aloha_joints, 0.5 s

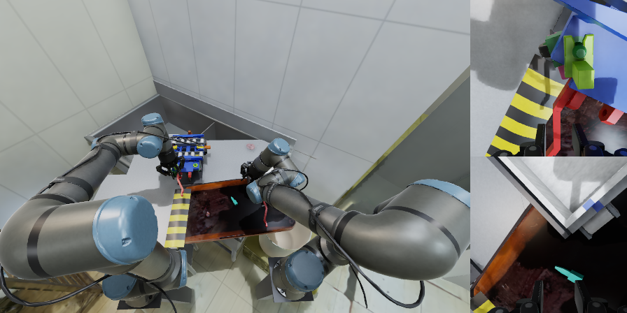R joints -60 -84 -133 -38 107 73, 404 -139 143, 8 35 -93, -64 -70 -31, 34. L joints -82 -90 -111 -81 85 -20, 428 207 177, -18 -12 -98, 48 -88 2, 28. Camera -92 -51 951, 63 -4 -77, -4 -100 2
[-1.424, -1.576, -1.940, -1.416, 1.482, -0.340, 0.32, -1.049, -1.471, -2.319, -0.659, 1.866, 1.272, 0.38]

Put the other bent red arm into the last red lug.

[-1.424, -1.575, -1.940, -1.416, 1.484, -0.340, 0.33, -0.967, -1.291, -2.499, -0.897, 1.619, 0.917, 0.38]
